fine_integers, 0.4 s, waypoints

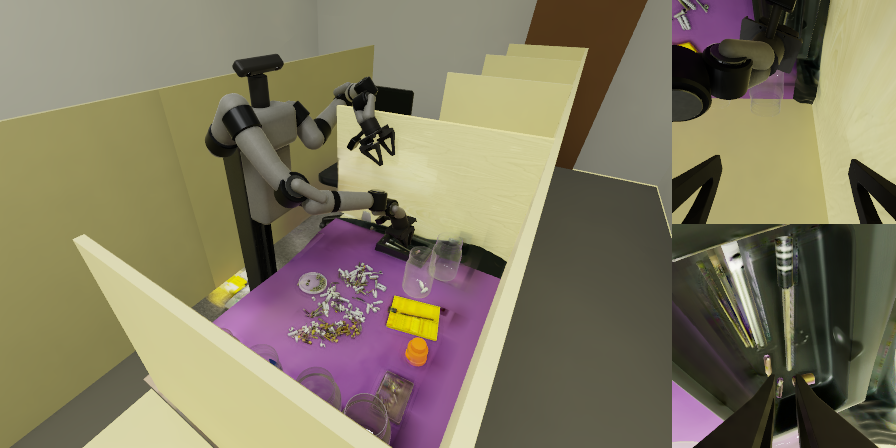R 475 162 39, 29 19 -94, 23 94 26, 13. L 360 172 343, 57 3 -82, -2 100 3, 89. Camera 785 -761 769, -46 69 -56, 83 56 0
47537,16212,3939,3815,28347,3363,1349,35963,17248,34301,-90,25319,393,8874

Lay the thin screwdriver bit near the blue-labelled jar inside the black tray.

46094,14472,10853,3862,28278,3226,4032,35963,17248,34301,-90,25319,393,8874
